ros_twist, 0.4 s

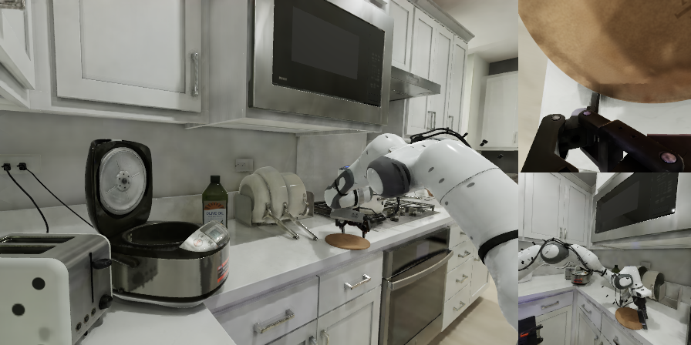R 654 -465 3, 8 -33 -94, 96 29 -2, 86. Camera -9 569 385, 80 -59 -8, -59 -81 2

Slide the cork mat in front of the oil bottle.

twist: {linear: {x: -0.003, y: 0.012, z: 0.001}, angular: {x: 0.03, y: 0.01, z: 0.00}}
gripper: {position: 0.087}
